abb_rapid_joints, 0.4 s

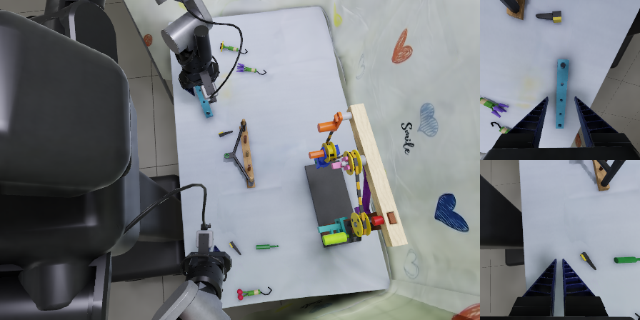R joints 10 -54 24 -130 126 -65 42, 169 -164 39, 5 49 -87, 100 -10 0, 13. L joints -34 96 -73 -126 64 43 111, 184 342 55, 0 -12 -99, -96 -29 4, 56. Camera 254 -169 970, 3 27 -96, 99 -12 0
T_ROB_R: MoveAbsJ [9.8,-53.9,23.8,-130.5,125.9,-64.7,41.7], vmax, fine, tool0;
T_ROB_R: g_MoveTo 13.5;
T_ROB_L: MoveAbsJ [-34.4,95.7,-73.4,-126.1,63.9,42.9,110.9], vmax, fine, tool0;
T_ROB_L: g_MoveTo 56.0;

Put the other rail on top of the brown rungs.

T_ROB_R: g_MoveTo 14.0;
T_ROB_L: MoveAbsJ [-32.3,97.5,-74.6,-127.4,58.3,39.9,111.2], vmax, fine, tool0;
T_ROB_L: g_MoveTo 56.2;
